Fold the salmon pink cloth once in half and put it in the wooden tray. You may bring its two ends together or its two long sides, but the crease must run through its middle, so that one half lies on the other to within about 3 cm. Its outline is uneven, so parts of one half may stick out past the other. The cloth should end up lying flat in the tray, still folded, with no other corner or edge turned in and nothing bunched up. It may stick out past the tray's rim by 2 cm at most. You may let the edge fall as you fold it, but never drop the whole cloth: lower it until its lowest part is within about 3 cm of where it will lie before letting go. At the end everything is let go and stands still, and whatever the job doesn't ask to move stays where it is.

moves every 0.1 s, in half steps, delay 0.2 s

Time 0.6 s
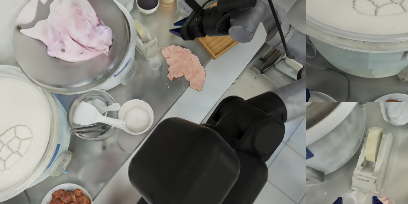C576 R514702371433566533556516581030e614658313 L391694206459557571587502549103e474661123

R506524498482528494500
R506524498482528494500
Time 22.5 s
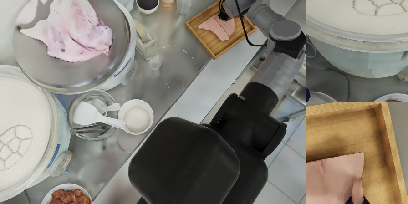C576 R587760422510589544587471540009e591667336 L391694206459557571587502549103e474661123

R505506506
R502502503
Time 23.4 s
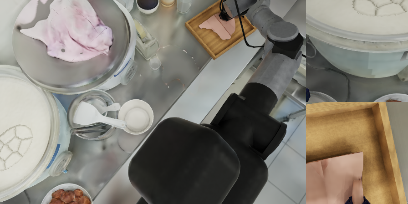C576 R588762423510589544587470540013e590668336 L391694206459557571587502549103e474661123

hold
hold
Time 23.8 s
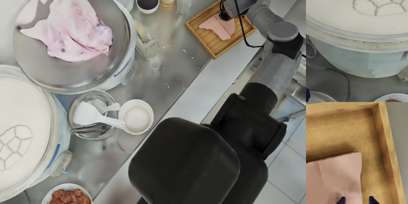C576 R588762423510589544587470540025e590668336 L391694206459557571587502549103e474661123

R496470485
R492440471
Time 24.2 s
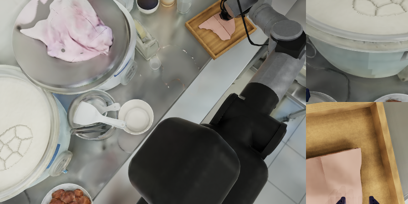C576 R587755420510589545587471539025e593660335 L391694206459557571587502549103e474661123

R496430460492494506500
R499458473494496502500
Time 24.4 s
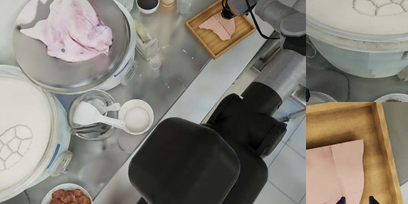C576 R586747416506591542588476541025e596650334 L391694206459557571587502549103e474661123

R497452470492496506500
R490432457490494510500
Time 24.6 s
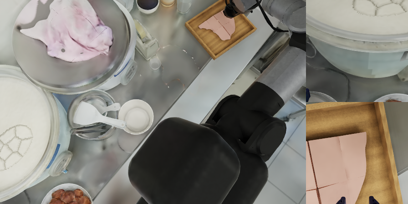C576 R586742413504592540587477543025e598644332 L391694206459557571587502549103e474661123

R491418456491494512500
R491450479496496508500
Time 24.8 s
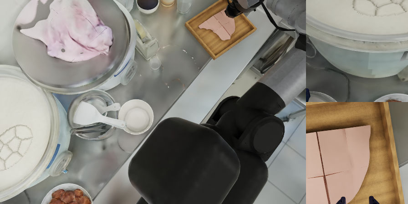C576 R585735408500593535587482546025e602643328 L391694206459557571587502549103e474661123

R496486498
hold
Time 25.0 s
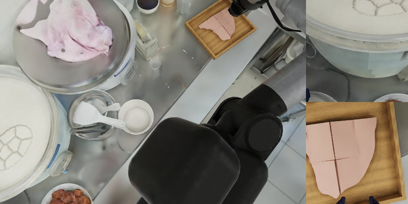C576 R584729405496594534587486548025e605643325 L391694206459557571587502549103e474661123

hold
hold
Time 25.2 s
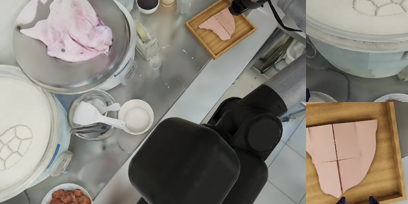C576 R583729405496594534587486548025e605643325 L391694206459557571587502549103e474661123

hold
hold
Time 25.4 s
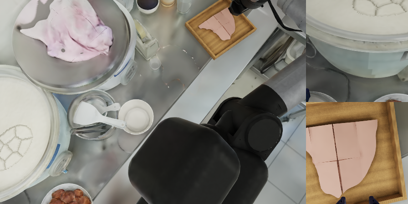C576 R584729405496594534587486548025e605643325 L391694206459557571587502549103e474661123

hold
hold
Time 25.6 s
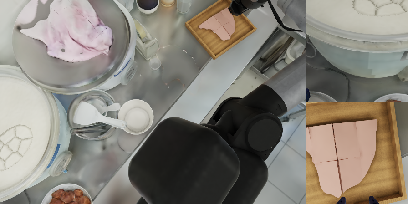C576 R584729405496594534587486548025e605643325 L391694206459557571587502549103e474661123

hold
hold
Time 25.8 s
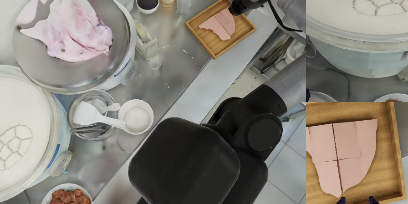C576 R584729405496594534587486548025e605643325 L391694206459557571587502549103e474661123

hold
hold
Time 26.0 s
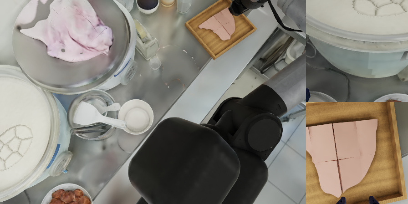C576 R584729405496594534587486548025e605643325 L391694206459557571587502549103e474661123

hold
hold
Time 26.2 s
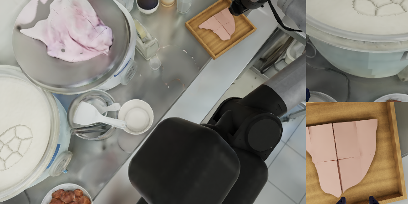C576 R584729405496594534587486548025e605643325 L391694206459557571587502549103e474661123

done
